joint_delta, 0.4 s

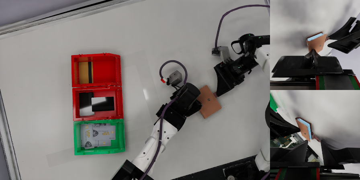R joints -12 133 96 -77 -35 -35, 322 -285 29, -22 63 -74, 20 -72 -67, 49. L joints -52 134 101 -22 12 -74, 295 -184 34, 18 -57 -80, 24 -77 59, 0. Camera 294 66 1162, 10 -3 -99, -27 -96 0

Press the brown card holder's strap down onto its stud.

R536428463502482548495 L500504500496495498500
